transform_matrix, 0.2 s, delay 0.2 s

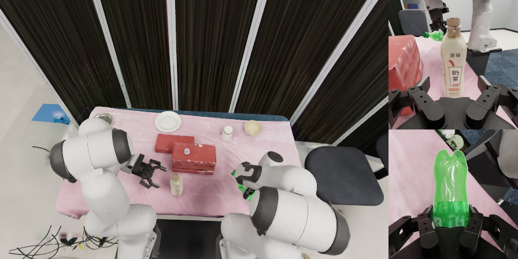R 238 -302 82, -17 11 -98, -71 67 20, 57. L 258 161 133, -19 -92 -34, -98 20 0, 85. Camera -157 -11 1204, 57 2 -82, 8 -100 3
right matrix: -0.678 -0.715 -0.170 0.238 -0.734 0.670 0.113 -0.302 0.033 0.201 -0.979 0.082; gripper: 0.057
left matrix: -0.066 -0.980 -0.189 0.258 -0.335 0.200 -0.921 0.161 0.940 0.003 -0.341 0.133; gripper: 0.085

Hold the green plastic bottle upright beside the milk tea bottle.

right matrix: -0.593 -0.793 -0.142 0.264 -0.790 0.538 0.292 -0.263 -0.155 0.286 -0.946 0.097; gripper: 0.017
left matrix: -0.064 -0.980 -0.190 0.257 -0.336 0.200 -0.920 0.161 0.940 0.005 -0.342 0.133
